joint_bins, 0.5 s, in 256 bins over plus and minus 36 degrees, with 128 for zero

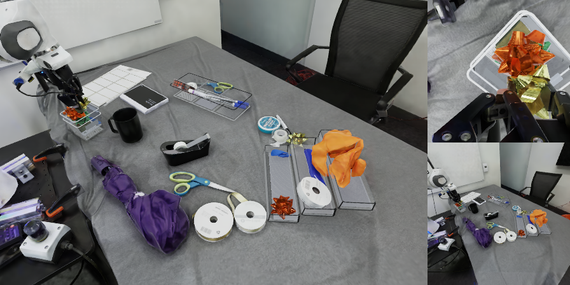R joints 15 -5 15 -165 -16 164 73, 314 182 115, 10 -5 -99, 49 87 1, 33. Camera 285 -726 614, 39 63 -68, 82 -57 -6

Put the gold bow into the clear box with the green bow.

129 127 126 128 134 128 122 179
